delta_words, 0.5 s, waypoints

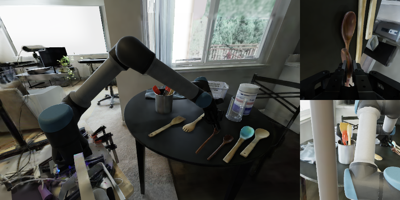R 348 434 516, 14 67 -73, 45 -70 -55, 8. Camera 509, -1 45 89, 100 3 0

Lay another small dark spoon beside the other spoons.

R right 5 down 39 near 6 tipaway 1 open 14
